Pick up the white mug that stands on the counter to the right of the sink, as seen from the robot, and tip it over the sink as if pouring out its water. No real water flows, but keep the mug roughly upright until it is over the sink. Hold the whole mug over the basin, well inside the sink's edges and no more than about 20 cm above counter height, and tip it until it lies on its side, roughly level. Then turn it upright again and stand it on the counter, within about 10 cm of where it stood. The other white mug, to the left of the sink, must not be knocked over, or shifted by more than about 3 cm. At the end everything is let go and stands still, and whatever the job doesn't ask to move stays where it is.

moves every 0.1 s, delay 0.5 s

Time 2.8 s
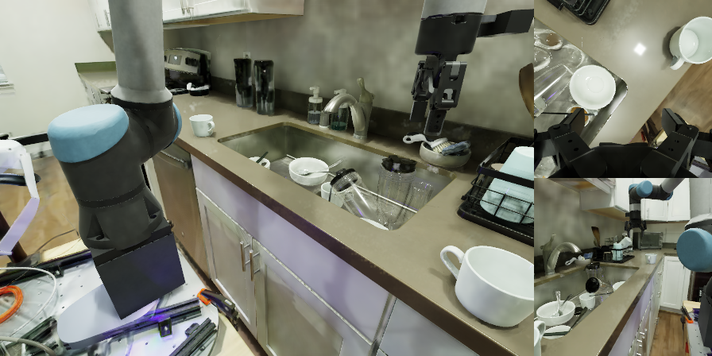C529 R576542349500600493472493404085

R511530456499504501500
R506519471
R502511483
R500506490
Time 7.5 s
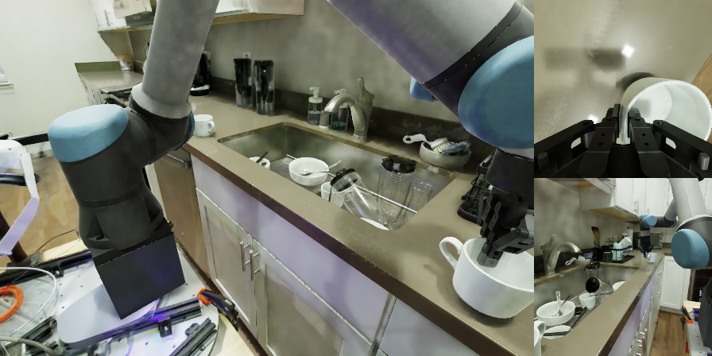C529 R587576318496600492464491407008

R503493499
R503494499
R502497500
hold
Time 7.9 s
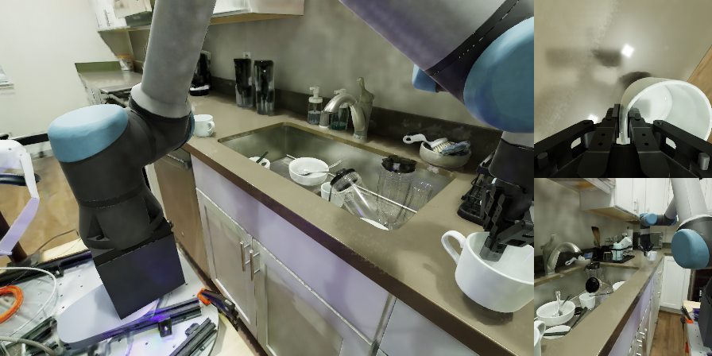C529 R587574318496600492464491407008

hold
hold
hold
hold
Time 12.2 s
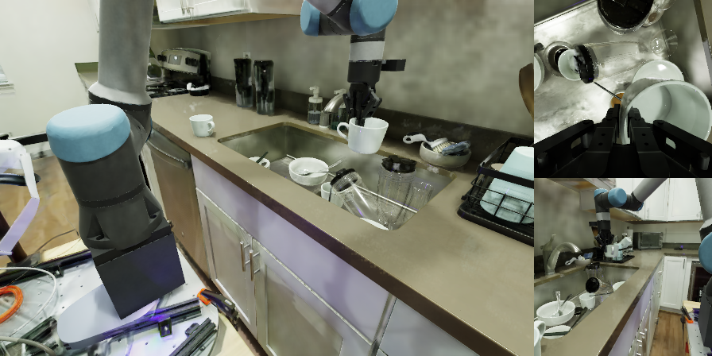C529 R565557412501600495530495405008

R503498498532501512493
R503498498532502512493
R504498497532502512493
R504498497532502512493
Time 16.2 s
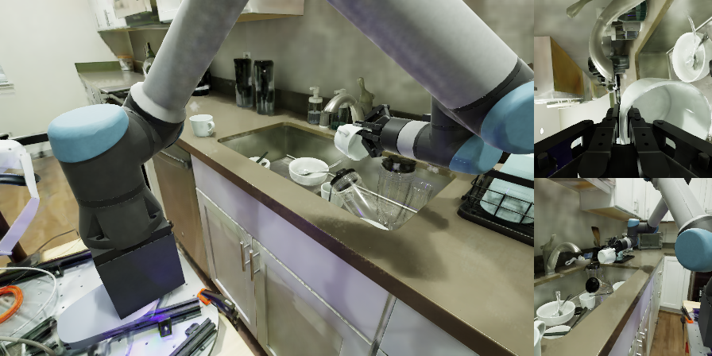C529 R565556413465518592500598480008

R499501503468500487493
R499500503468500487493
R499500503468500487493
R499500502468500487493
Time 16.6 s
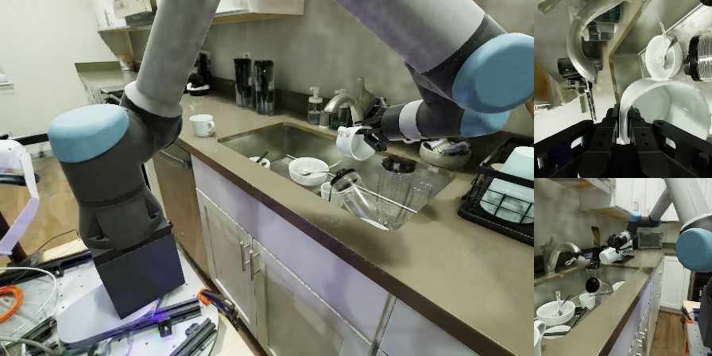C529 R565556412467543584509590457008

R499500502469500488493
R499500502469500488493
R499500502469499488493
R499500502469499487493
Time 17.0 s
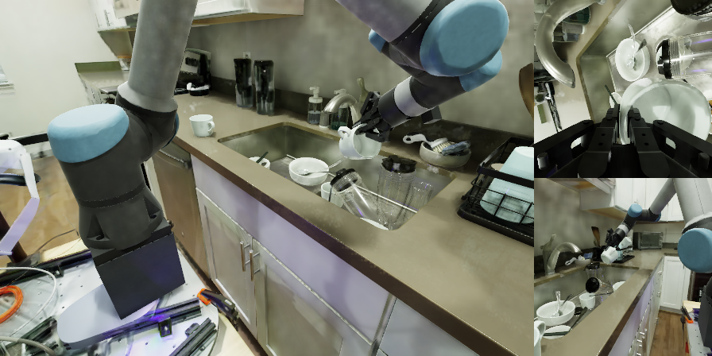C529 R566557412473567569517574435008

R499499501468499487493
R499499501468499487493
R499499501468499487493
R499498501469499487493
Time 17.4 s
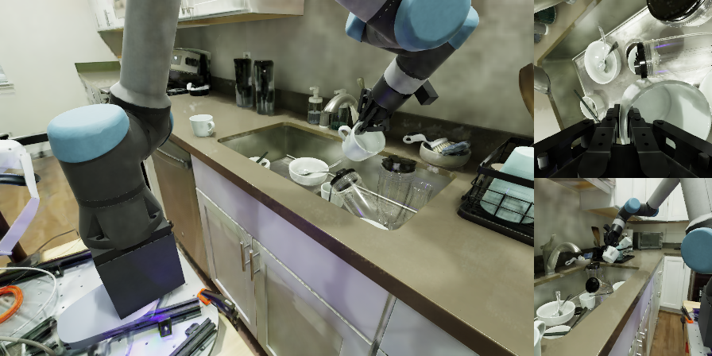C529 R566557411480585550523553418008

R498498501469499487493
R498498502472499489493
R498498502475499490493
R498498503483499493493
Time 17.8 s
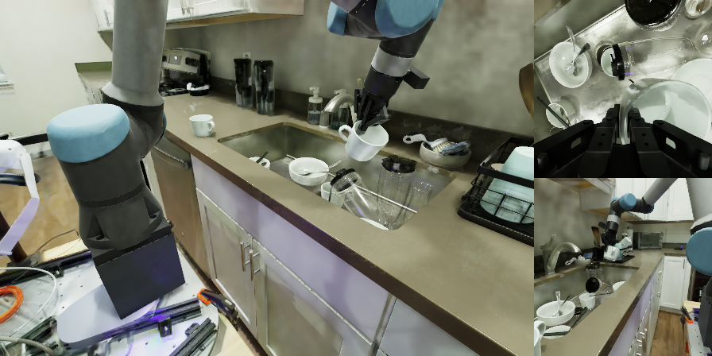C529 R566558411489596525527527408008

R498498503489499495493
R499499504494499497493
R498500504497499499493
R498501504
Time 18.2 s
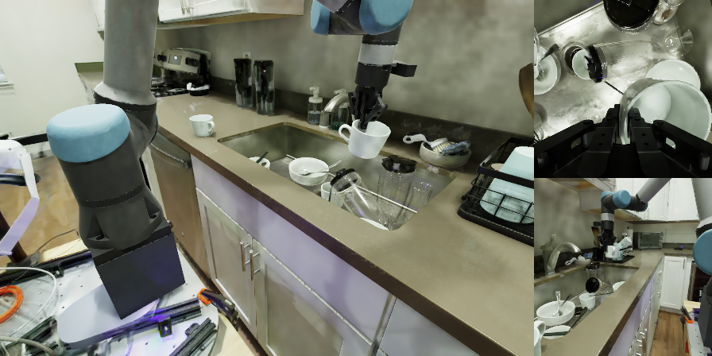C529 R566558410499600500529501404008

R498501504
R498501503
R499500503
hold
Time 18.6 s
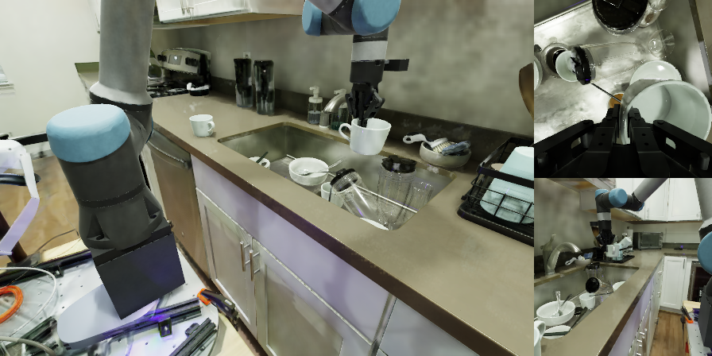C529 R566557410503600491528491405008

hold
hold
hold
hold
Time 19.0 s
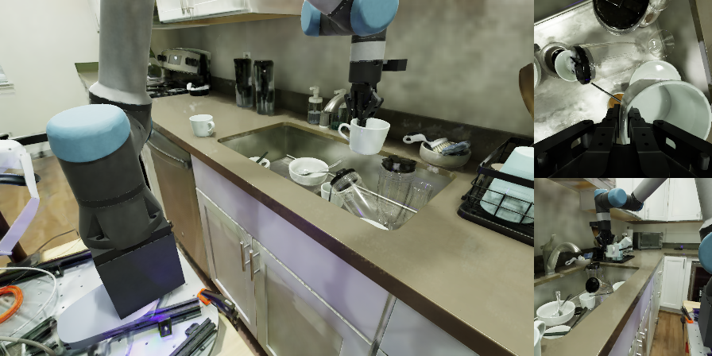C529 R566557411503600491529490405008

R506501490500503499493
R520506465500508499493
R539512427500517499493
R557519381500526500493
R550517393500524500493
R553522360500530500493
R538517391500523500493
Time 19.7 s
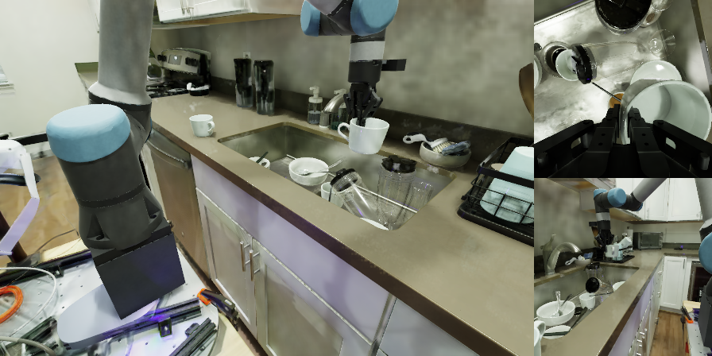C529 R566557411502600491529490405008

R537521361500528500493
R526517391500522500493
R523521363500527499493
R515516393500521499493
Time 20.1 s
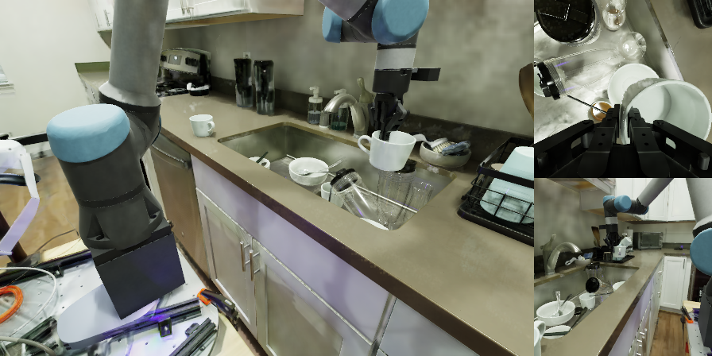C529 R578561388501600490511490401008

R510519374500524499493
R504519373500524500493
R501515398500519500493
R498513415500516500493
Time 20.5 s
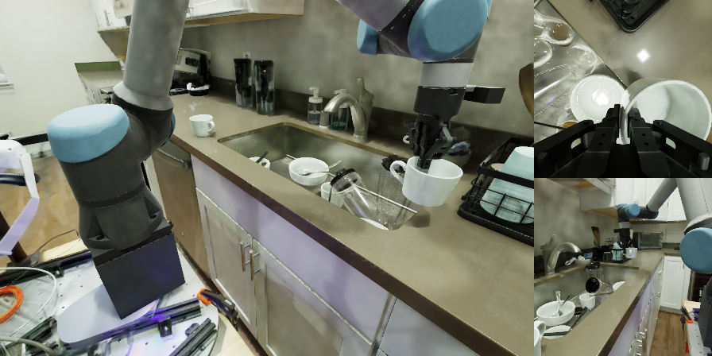C529 R586566360498600490491490401008

R497508444500511500493
R497505464500507500493
R498503478500505499493
R499501486500503499493
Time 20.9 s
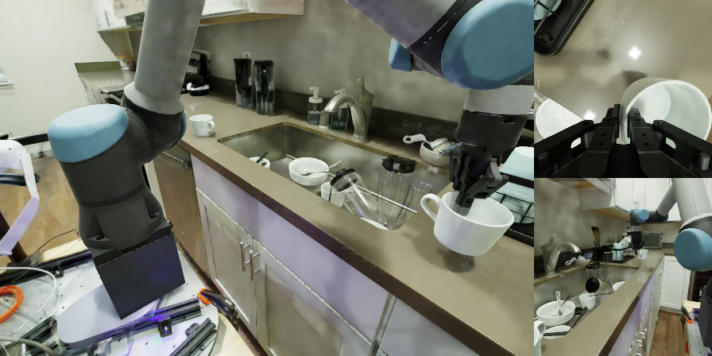C529 R589570332497600491473490404008

R499501490
R499501492
R498501493
R498501495
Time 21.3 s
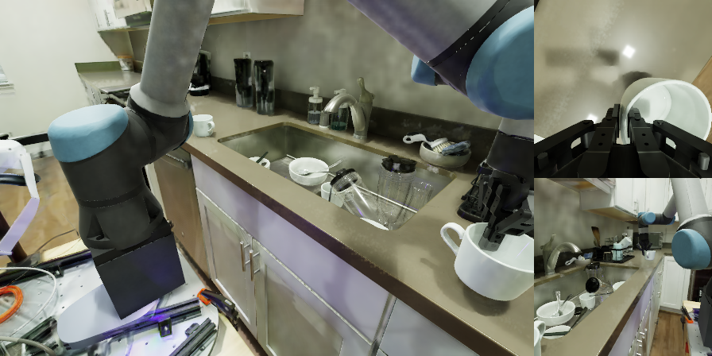C529 R588572320496600491466490406008

R498501498
hold
hold
hold
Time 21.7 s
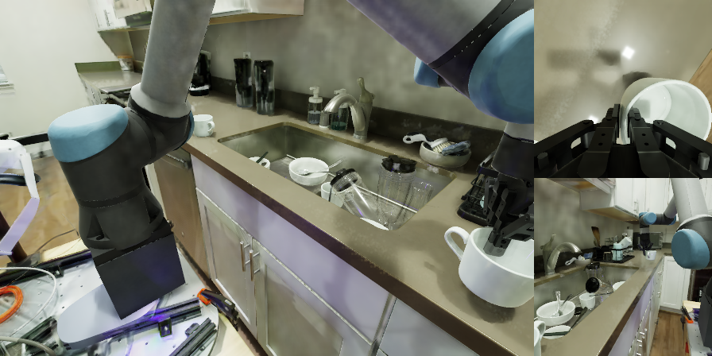C529 R588572318497600491465491407008

hold
hold
hold
hold
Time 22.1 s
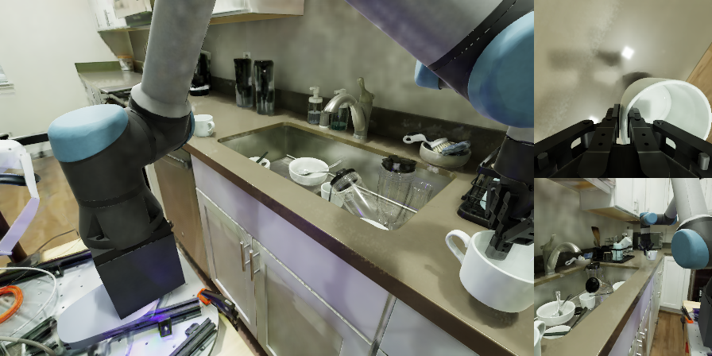C529 R588572317497600491464491407008

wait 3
R501505501
R501511501
R501517501
R501519501
R500519502
R500517502
R500514502
R500512502
R500509502
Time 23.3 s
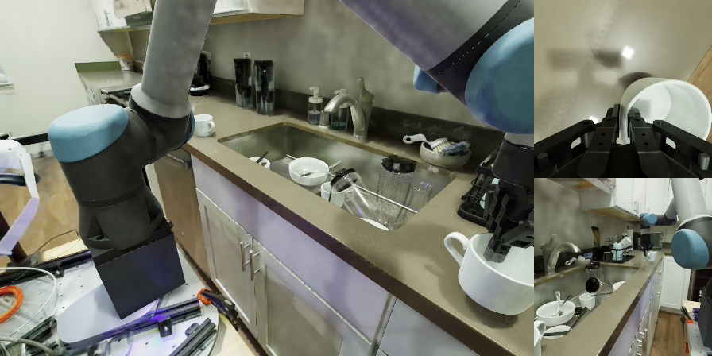C529 R588575317497600491464491407008

R500506502
R500504502500500501540
R500503502500500501540
R500500501500500501540
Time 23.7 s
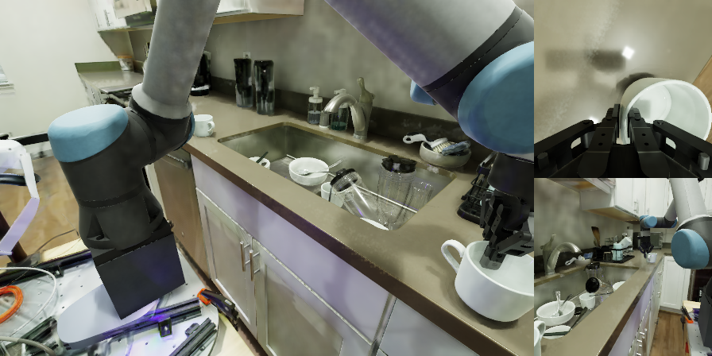C529 R588578317497600491464491407008

R501497501500500500540
R501490500500500500540
R501484500500500500540
R501479500500500500537
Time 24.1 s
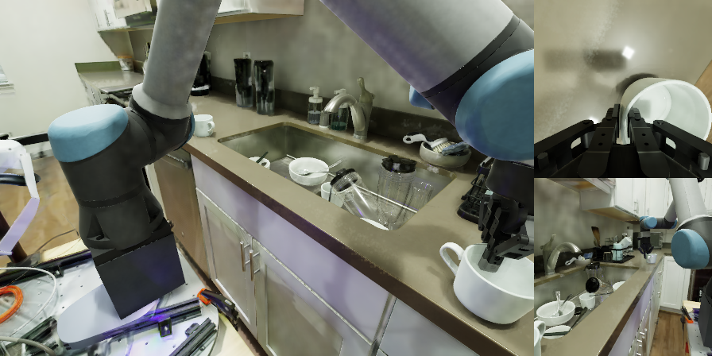C529 R588579317497600491464491407008

R501475500499500500537
R501473500499500499524
R500472499499500499509
R499471498
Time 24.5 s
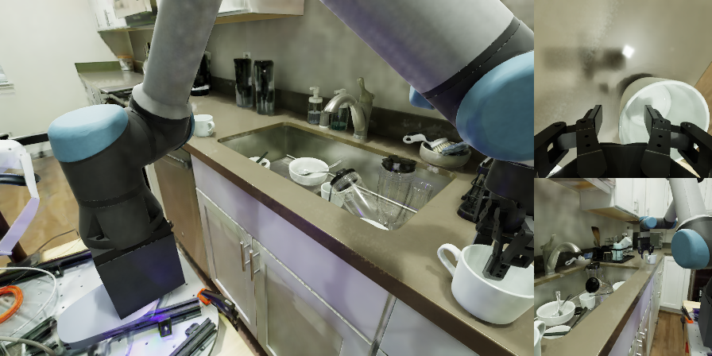C529 R588579318496600491464491407048

R499471497
R498471496
R498471495
R497471495
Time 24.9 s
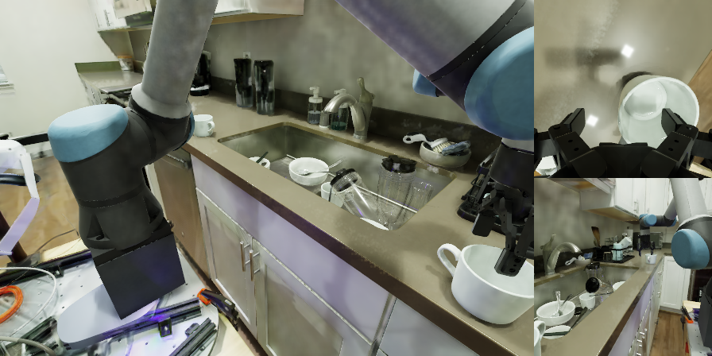C529 R587574318496600491464490407085

R497472494
R497477494
R498483493
R499488493
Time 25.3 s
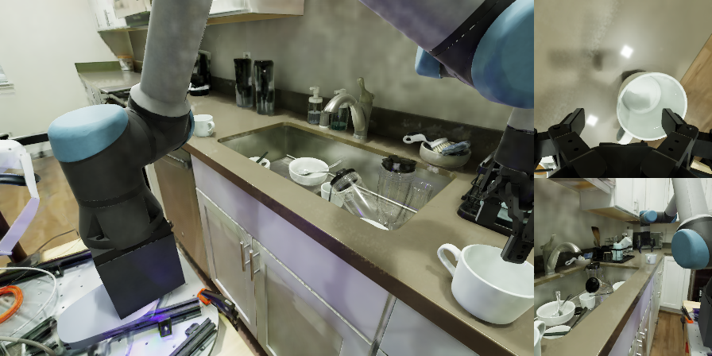C529 R587568318496600491464490407085

R499492493
R499494493
R499495493
R500497495
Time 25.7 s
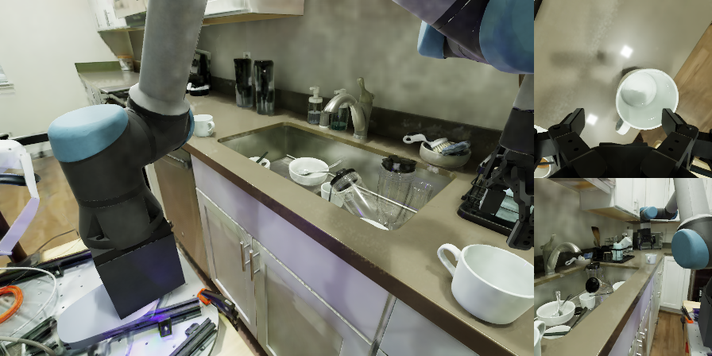C529 R586563318496600491465490407085

R500499497
hold
hold
hold
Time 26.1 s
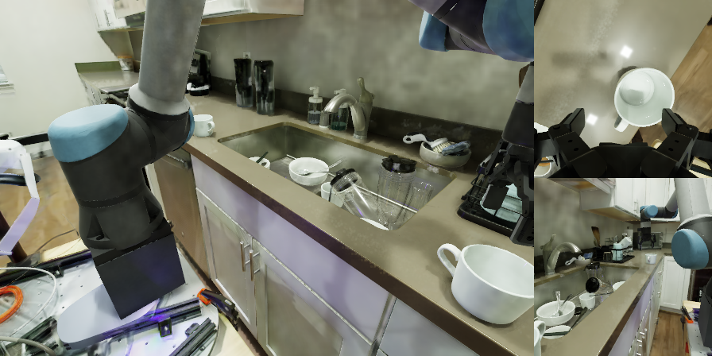C529 R586561317496600491464490407085

hold
hold
hold
hold
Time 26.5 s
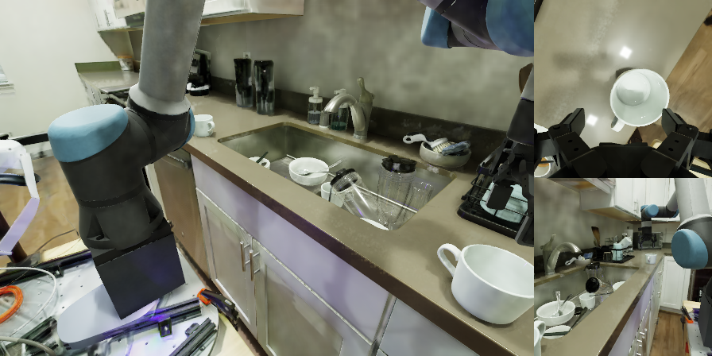C529 R586561316497600491464490407085

hold
hold
hold
hold
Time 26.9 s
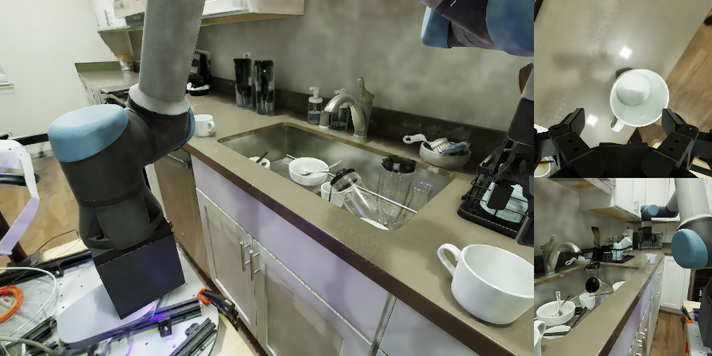C529 R586560316497600491464490407085

hold
hold
hold
hold
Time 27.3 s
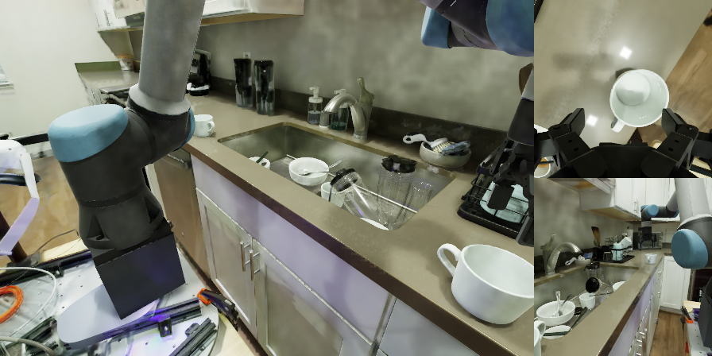C529 R586560316497600490464490407085

hold
hold
hold
hold
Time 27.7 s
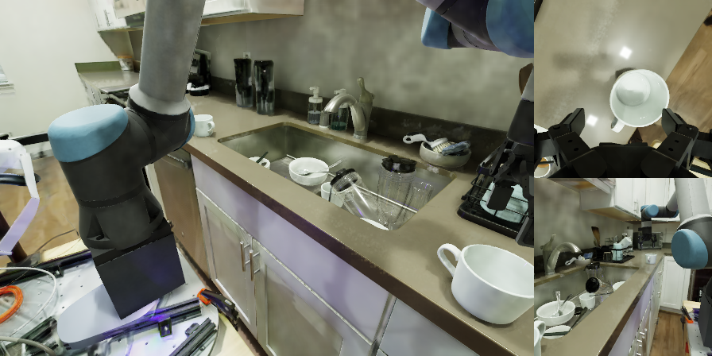C529 R586561316497600491464490407085

done
